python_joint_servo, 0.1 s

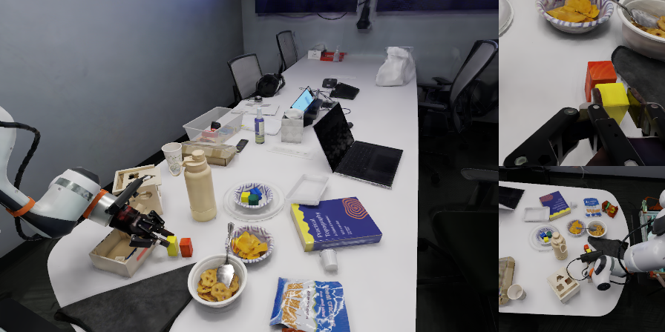R joints 70 55 -33 -123 -37 137 -33, 446 83 67, 24 -82 -52, -95 -31 4, 30. Camera 36 -407 677, 76 38 -53, 42 -91 -4
arm.servo_j([1.215, 0.962, -0.575, -2.147, -0.639, 2.389, -0.573])
arm.gripper.move(0.030)

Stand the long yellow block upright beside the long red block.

arm.servo_j([1.208, 0.967, -0.573, -2.143, -0.639, 2.396, -0.566])
arm.gripper.move(0.001)
